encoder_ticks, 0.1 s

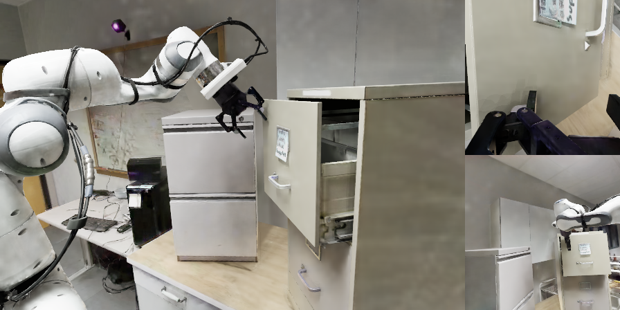R joints -11 -12 6 -93 -31 102 -43, 543 -172 662, 29 -54 -79, -53 59 -60, 77. Camera -166 -561 772, 81 54 -23, 55 -84 -5
1920,1917,2121,990,1693,3210,1558,77

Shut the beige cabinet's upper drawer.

1901,1986,2098,1042,1669,3270,1528,77
